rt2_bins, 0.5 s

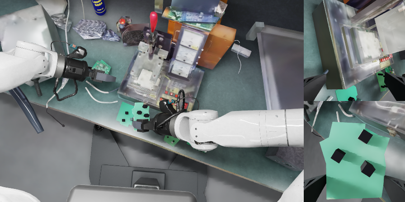R 256 25 115, 17 70 -69, 30 -71 -64, 73. L 415 165 135, 9 -80 -60, -41 -58 71, 89. Camera 112 -17 884, 29 2 -96, 7 -100 0

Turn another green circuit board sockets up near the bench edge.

0 123 123 111 91 137 120 84 141 141 114 171 135 135 0
